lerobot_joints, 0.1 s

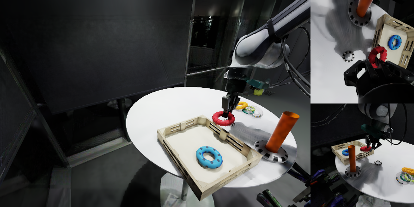R joints -19 23 15 -119 11 131 -16, 550 14 99, -13 27 -95, -7 96 28, 28. Camera 285 553 445, 77 -42 -48, -50 -87 -4
{"j1.pos": -18.8, "j2.pos": 23.4, "j3.pos": 15.0, "j4.pos": -119.5, "j5.pos": 11.1, "j6.pos": 131.2, "j7.pos": -16.1, "grip.pos": 32}

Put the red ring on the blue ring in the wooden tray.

{"j1.pos": -18.8, "j2.pos": 19.8, "j3.pos": 17.9, "j4.pos": -125.2, "j5.pos": 15.2, "j6.pos": 134.3, "j7.pos": -18.4, "grip.pos": 0}
